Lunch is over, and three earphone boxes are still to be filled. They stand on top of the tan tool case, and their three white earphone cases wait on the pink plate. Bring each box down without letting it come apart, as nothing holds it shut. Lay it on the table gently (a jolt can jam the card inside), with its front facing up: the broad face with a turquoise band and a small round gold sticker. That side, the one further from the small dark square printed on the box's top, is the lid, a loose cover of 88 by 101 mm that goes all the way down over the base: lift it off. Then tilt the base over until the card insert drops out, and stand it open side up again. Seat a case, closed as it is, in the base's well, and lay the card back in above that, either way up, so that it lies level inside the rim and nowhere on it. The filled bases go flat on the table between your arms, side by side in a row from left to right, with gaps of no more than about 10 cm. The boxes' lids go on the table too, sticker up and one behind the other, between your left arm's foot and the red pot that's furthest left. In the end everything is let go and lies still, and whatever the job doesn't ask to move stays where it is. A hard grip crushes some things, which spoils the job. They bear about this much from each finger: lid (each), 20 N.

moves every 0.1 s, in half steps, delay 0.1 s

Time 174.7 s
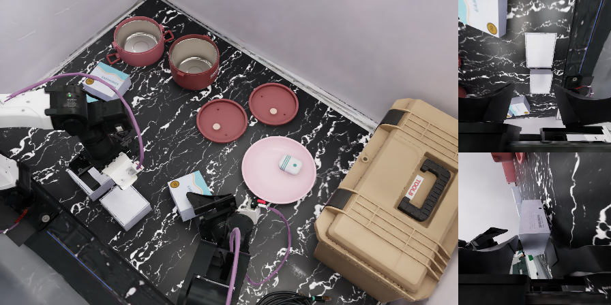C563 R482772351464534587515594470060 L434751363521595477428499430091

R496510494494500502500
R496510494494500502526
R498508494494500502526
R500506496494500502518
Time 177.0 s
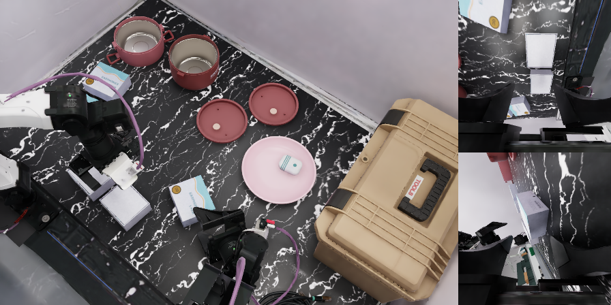C563 R487771338464536586511593465089 L434751363522595477428499430091

R530448460502492466500 L553512485504514496500
R535438458501488454500 L577516479506520494500
R542436461499486448500 L589516474507524490500
R539448455491486448500 L591512476509524487500
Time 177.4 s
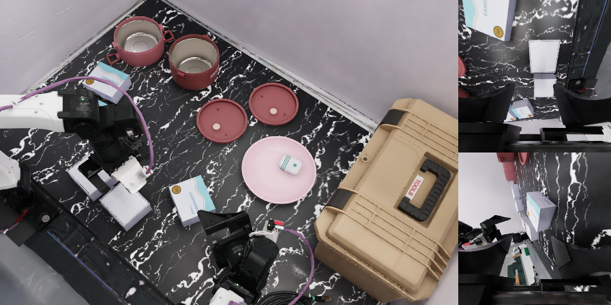C563 R492761333468539587525591468092 L441753362521595476425500434091

R535460448487488451500 L593510476511524485500
R535458448487488451500 L593510476511526487500
R539454449489488447500 L593512474511526487500
R545448453491490444500 L591514476509526487500
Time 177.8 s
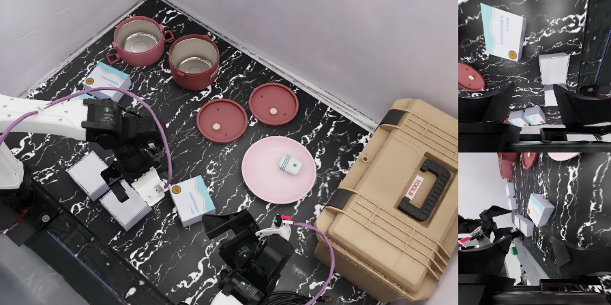C563 R497751327473548584546583467092 L454755358523595477419505442091

R547446455490490442500 L587516477509526487500
R547450457492490444500 L581518477509524489500
R544454461493490450500 L571518478509524489500
R540462467495492456500 L561518478507520492500
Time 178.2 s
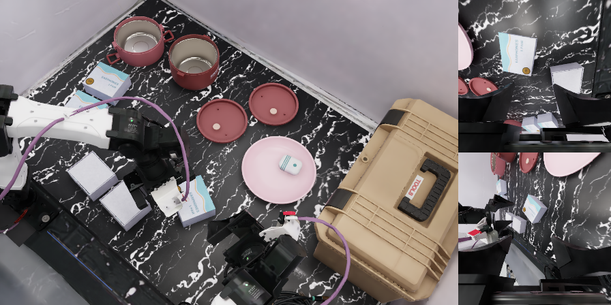C563 R503742321482556581565569467092 L467758355524594478413511451091

R531476480496494466500 L539512484508516494500
R523486491498496474500 L533510486506514494500
R520490499501498482500 L529510488506512494500
R522488505503500484500 L529510486506512494500
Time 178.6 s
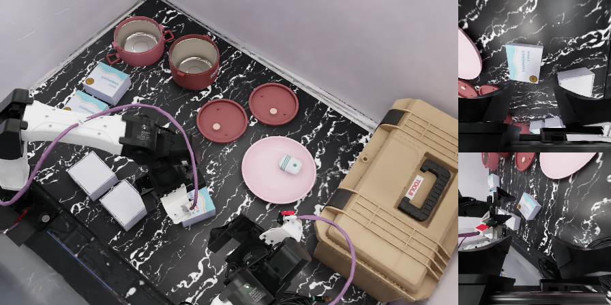C563 R505740316485561578573560467092 L473761354525594478411514457091

R523484509507500484500 L529512486506512494500
R525482510507500484500 L525510486504512496500
R523482511507502486500 L525510486504510496500
R519484511507502490500 L525508486504510496500
